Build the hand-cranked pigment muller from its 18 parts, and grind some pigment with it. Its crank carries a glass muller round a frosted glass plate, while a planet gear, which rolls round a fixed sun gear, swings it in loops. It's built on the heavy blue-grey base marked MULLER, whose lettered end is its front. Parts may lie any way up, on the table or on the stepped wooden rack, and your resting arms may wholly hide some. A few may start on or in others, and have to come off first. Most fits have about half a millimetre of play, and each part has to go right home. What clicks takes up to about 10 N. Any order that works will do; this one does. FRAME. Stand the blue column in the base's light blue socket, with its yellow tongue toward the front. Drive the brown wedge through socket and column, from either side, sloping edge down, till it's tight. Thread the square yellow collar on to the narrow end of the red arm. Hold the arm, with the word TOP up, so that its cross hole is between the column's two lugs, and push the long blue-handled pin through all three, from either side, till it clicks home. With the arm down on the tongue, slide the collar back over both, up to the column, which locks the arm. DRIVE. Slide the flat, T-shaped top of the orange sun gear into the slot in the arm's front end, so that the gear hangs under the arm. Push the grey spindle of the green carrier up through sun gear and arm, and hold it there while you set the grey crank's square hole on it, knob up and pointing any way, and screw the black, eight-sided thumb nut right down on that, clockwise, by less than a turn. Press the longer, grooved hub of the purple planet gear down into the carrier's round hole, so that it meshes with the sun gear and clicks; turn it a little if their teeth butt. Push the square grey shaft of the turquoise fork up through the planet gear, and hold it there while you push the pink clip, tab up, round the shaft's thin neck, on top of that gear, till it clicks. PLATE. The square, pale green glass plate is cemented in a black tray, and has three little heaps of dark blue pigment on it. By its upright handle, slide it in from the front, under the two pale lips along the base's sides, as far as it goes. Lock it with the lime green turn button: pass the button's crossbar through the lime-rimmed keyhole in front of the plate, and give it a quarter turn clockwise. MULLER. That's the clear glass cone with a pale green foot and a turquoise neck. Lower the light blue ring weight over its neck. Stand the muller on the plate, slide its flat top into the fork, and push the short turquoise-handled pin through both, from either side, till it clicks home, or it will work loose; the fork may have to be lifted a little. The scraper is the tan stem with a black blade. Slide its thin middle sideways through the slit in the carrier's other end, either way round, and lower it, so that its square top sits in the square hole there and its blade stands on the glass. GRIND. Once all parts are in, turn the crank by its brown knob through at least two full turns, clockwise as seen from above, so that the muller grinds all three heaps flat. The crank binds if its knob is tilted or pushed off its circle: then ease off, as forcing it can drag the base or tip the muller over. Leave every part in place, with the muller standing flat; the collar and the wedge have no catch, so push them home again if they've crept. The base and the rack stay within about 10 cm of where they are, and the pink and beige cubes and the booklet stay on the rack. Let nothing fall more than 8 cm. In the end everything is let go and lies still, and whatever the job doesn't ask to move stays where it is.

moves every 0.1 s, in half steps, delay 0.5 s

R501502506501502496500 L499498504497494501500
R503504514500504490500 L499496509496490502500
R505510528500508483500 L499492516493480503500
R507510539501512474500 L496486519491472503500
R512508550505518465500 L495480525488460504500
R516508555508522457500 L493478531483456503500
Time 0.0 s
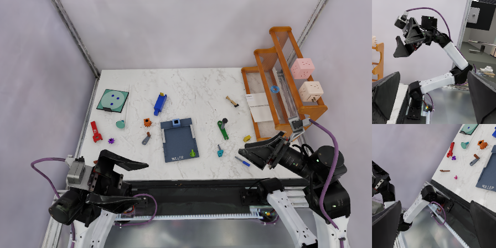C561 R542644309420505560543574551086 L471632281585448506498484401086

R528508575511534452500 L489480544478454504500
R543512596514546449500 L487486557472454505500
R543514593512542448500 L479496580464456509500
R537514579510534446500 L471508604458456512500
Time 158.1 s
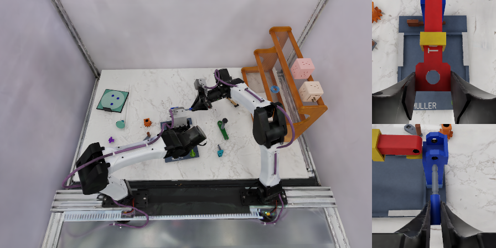C561 R505705385407535484484502599011 L489704353488555583599499514041

R502494501
R502496501
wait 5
L502500501498498499490
L503502502
L502504504499496497490
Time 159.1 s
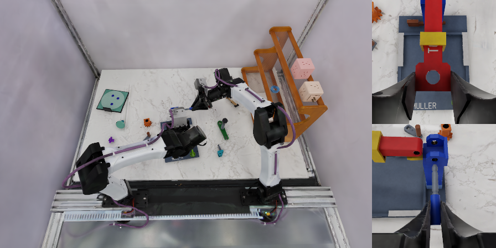C561 R505705384407534485484501599011 L489704353488555583599499514041

L505504506498496496490
L504502505498496496490
L505500503
L508498503
L509496501
L509496501
L507496500
L504498501
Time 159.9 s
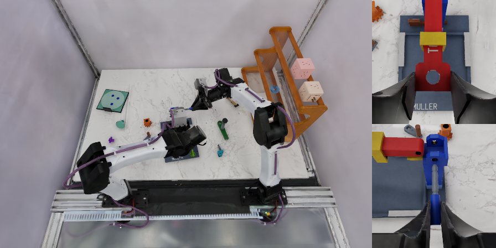C561 R505705384407534485484501599011 L489704353487555583599500516041

hold
hold
hold
hold
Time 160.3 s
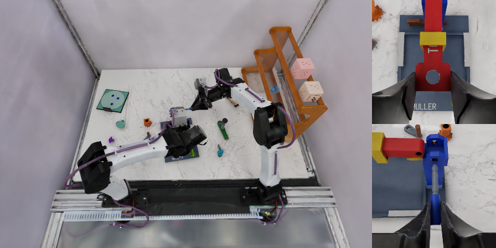C561 R505705384407534485484501599011 L489704354487555582599499516041

hold
L501498503503500499490
L499498504
L498498506
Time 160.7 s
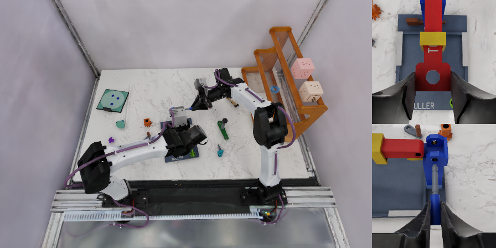C561 R505705385407535485484501599011 L489704354487556582599498517041

L499500509
L500500510
L500500510
L500500510
L499502509
L500502507
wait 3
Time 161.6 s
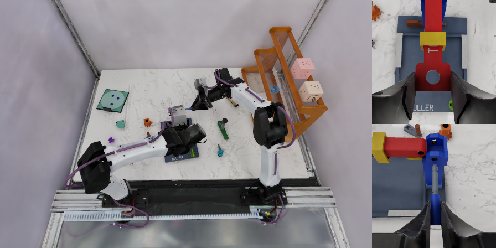C561 R505705385407535485484501599011 L489704355487556582598497517041

hold
hold
hold
hold
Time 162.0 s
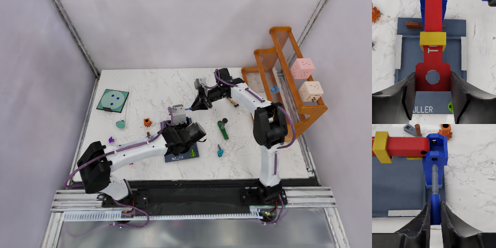C561 R505705385407535485484501599011 L489704355487555582598496517041

hold
hold
hold
L499502504
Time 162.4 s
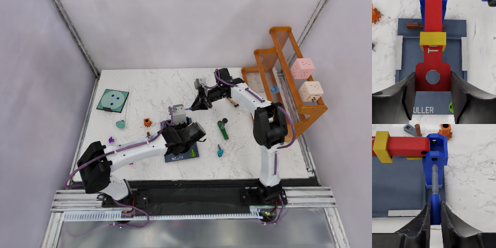C561 R505705385407535485484501599011 L489704356487555582599497517041

L498502510
L498502510
L498502513
L498506513
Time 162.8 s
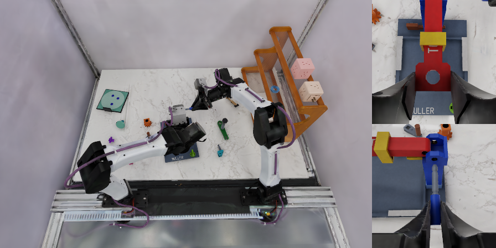C561 R505705385407535485484501599011 L489704356487555583599497517041

L498506510
L499506504
L500506500
L499506497
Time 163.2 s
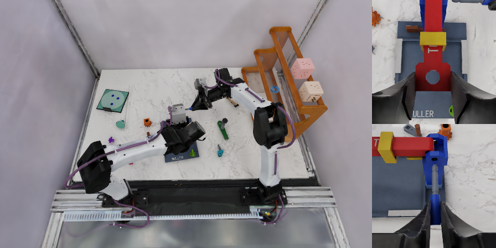C561 R505705385407535485484501599011 L489704358487554583599497517041

L499506497
L499506497
L499506497
L501506496
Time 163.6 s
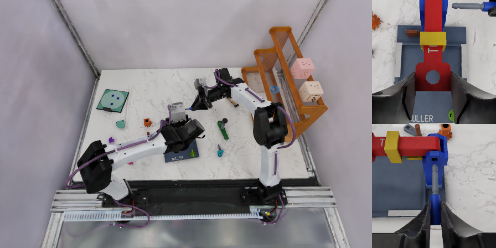C561 R505705385407535485484501599011 L489704359487554584598497517041

L501504496
L501504496
L499504497
L499504497
L499504497
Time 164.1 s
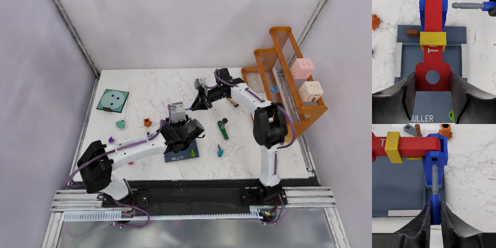C561 R505705385407535485484501599011 L489704359488554583599497517041

hold
hold
hold
hold
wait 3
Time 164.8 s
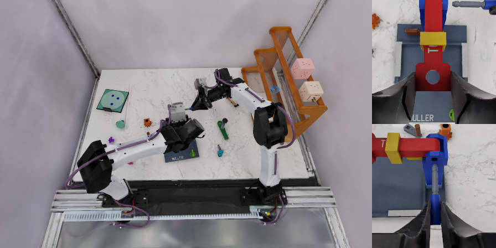C561 R505705385407535485484501599011 L489705359488555583599497517041

L499502502
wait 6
L501502503
hold
hold
L499502504
hold
hold
hold
hold
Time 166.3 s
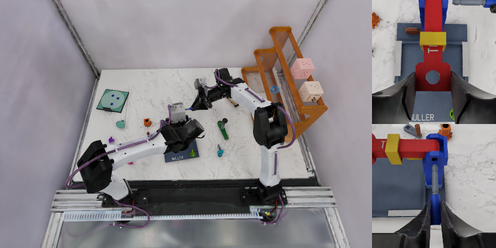C561 R505705385407535485484501599011 L488705359488555583599497516041

hold
hold
R499498497499498497490
R498498496
R495498497
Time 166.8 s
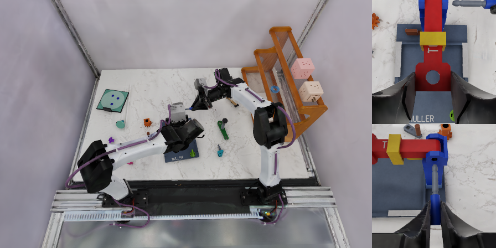C561 R505705385407535485484501599011 L488705360488555583599497517041

R493496500
R488496499
R486494500
R484494499
R481494499
R480494501
R477494501
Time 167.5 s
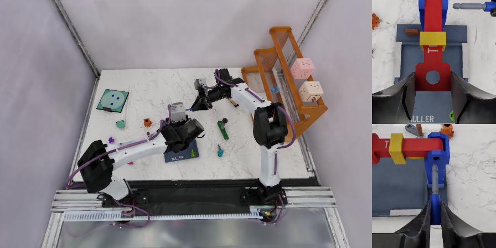C561 R505705384408535484484503599011 L488705360488555583599497517041

R482494502
R485494504
R488494504
R487494501
R487494501
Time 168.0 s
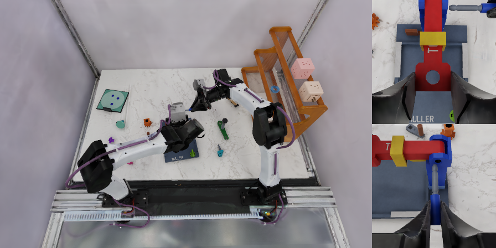C561 R503705383408536484484502599011 L488705360488555583599497517041

R487494501
R487494501
R489494502
R490494500
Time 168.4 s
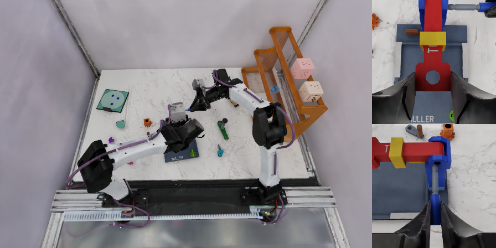C561 R503705383408536484484503599011 L488705360488555583599497517041

R500500500500500500490
R500500500
hold
hold
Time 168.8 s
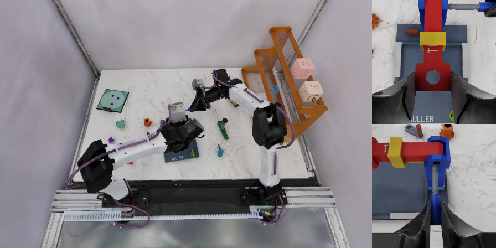C561 R503705384408537485485503599011 L488705360488555583599497517041

R499492504504498505490
R500482510510498510490
R497480501505496511490
R496478492501494513490
R496478492501494513490
R496476492501494513490
R496474499506494512490
R497472508511496512490
R495470507511496512490
R495470507510496514490
R494468498507494515490
R491468492503492514490
R491468492503492514490
R490468490503492514490
R491474496505494513490
R493476500506496512490
R493478503508496510490
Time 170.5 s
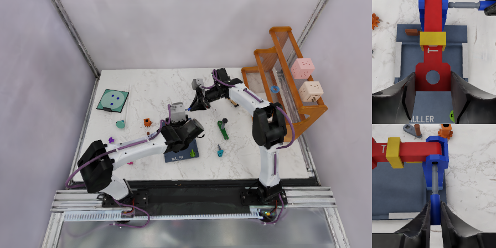C561 R503705384408537485485502599011 L488705360488555583599497517041

R492486502506496509490
R493490500504496508490
R493496500503498507490
R493496500503498507490
R493496500504498505490
R494496498504496505490
R494494498504496505490
R494496498504496505490
R494496498504496505490
R494496498504496505490
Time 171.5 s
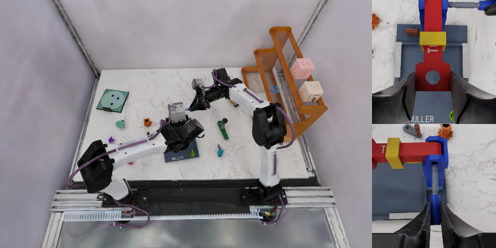C561 R503705384408537486486503599011 L488705360488555583599497517041

R494496498504496505490
R494496498504496505490
R500496500504496505490
R504496501504496505490
R512496501
R516496501
R516496501
R514496500
R513496499
R511496498
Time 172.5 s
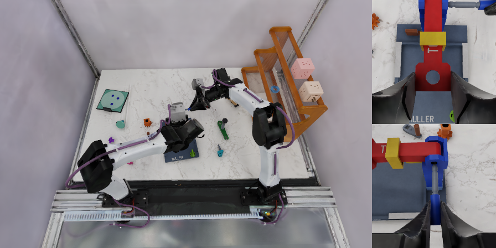C561 R503705384408537486485502599011 L488705360488555583599497517041

R511496498
R513496499
R513496499
R513496499
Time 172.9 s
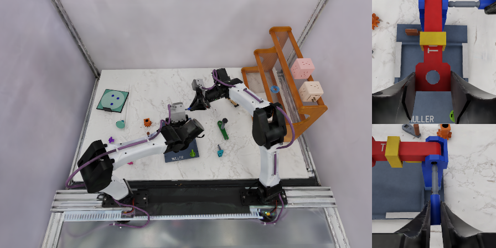C561 R503705384408537485484499599011 L488705360488555583599497517041

R511496498
R510498500
R510502500495502497490
R510504500495502497490
R507504500495502497490
R506504499
R503506502
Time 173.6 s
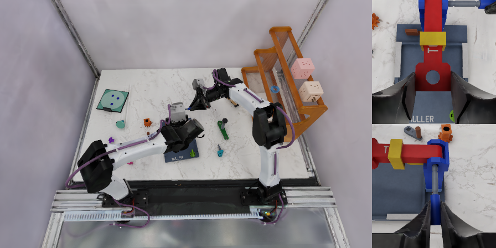C561 R502704384408535484482499598011 L488705360488555583599497517041

R504508505
R504506505
R503506507
R501506506
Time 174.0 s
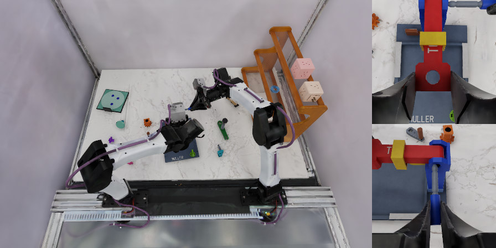C561 R503704383408534483482501598011 L488705360488555583599497517041

R501506506
R502504504
R502504504
R502502504
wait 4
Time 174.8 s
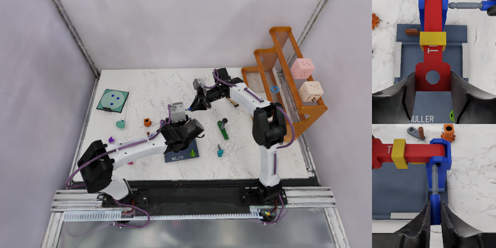C561 R503704383408535483483502598011 L488705360488555583599497517041

hold
R497498501
R496498502500502500490
R494498501
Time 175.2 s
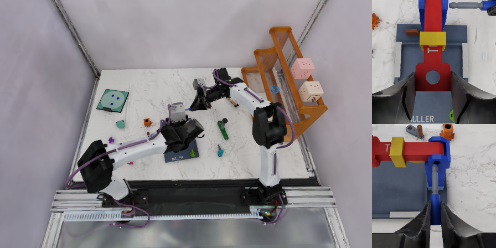C561 R504705384408536484483502599011 L488705360488555583599497517041

R493498500
R491498499
R491498496
R489498495
R487498494
R487500494
R484500491
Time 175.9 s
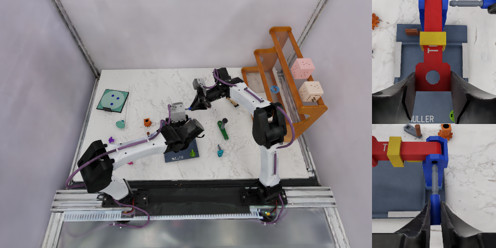C561 R503705385408536485484501599011 L488705360488555583599497517041

R485500490
R486500488
R486502488
R487502486
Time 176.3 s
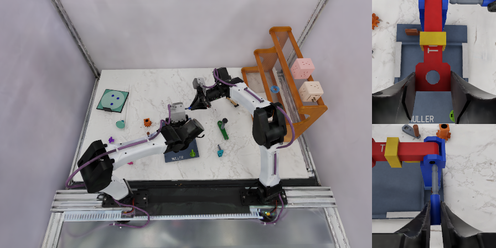C561 R503704385408536486485500599011 L488705360488555583599497517041

R487502486
R489502488
R491502489
R492502490
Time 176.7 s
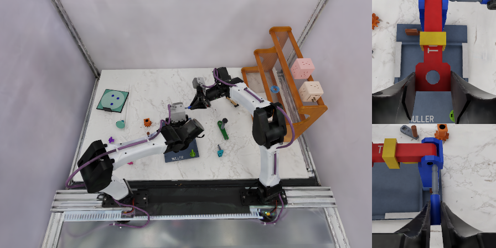C561 R503704386408536486485500599011 L488705360488555583599497517041

R492502490
R492500490
R500500500500500500490
R500500500
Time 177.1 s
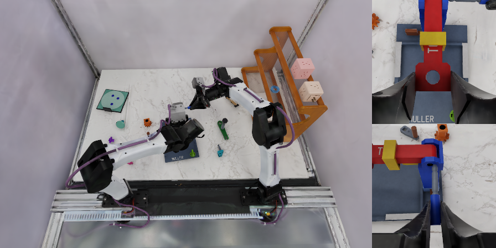C561 R503704386408536486486501599011 L488705360488555583599497517041

hold
hold
R505498496
R510496492500496500490
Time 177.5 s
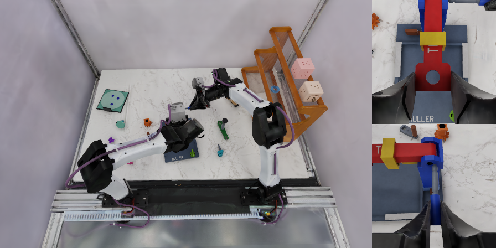C561 R502705386408536487486501599011 L488705360488555583599497517041

R514496490
R516492491
R515490493
R514488497
R511488498
R510488500
R510486500
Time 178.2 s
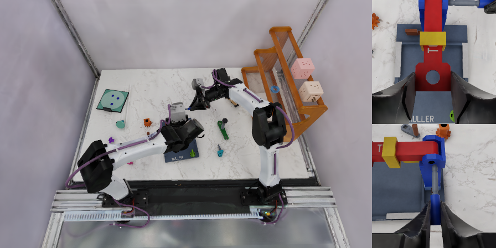C561 R503706385408537486485502599011 L488705360488555583599497517041

R510486500
R509486501
R509486501
R509486501
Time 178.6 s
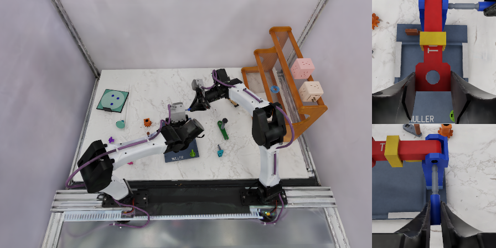C561 R503706384408537485485502599011 L488705360488555583599497517041

R509486501
R508486503
R507486505
R505486506
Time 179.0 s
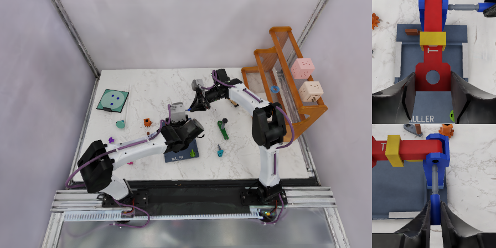C561 R503706384409537485485503599011 L488705360488555583599497517041

R504490505
R503494507
R503496507
R503496507
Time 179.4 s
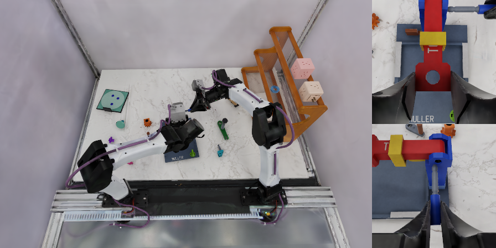C561 R503706383409537484484503599011 L488705360488555583599497517041

R501496506
R499496504
R498498503
hold
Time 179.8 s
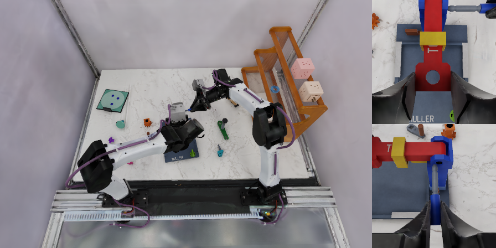C561 R503705383408536484483503599011 L488705360488555583599497517041

hold
hold
R498500503
R497500505499500502490
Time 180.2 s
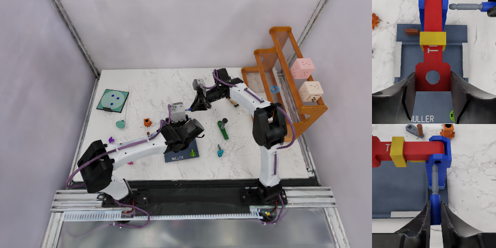C561 R504705383408536484484502599011 L488705360488555583599497517041

R497500505
R495504504
R493508500
R491510499
R490510498
R490512498
R490512498
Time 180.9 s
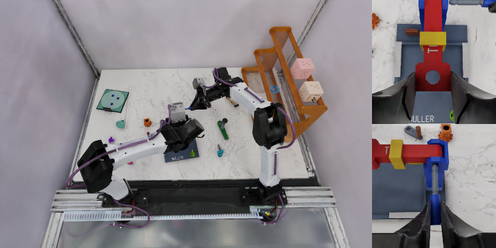C561 R503703384408536485484500599011 L488705360488555583599497517041

R486512495
R486514495
R489514495
R488516492
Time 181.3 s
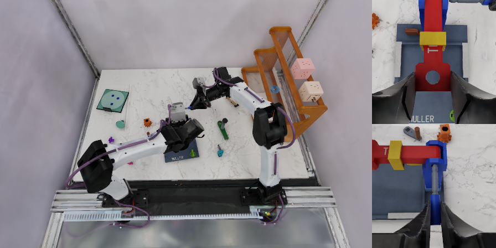C561 R503703385408536485484500599011 L488705360488555583599497517041

R490516493
R490516493
R491516492
R490516493
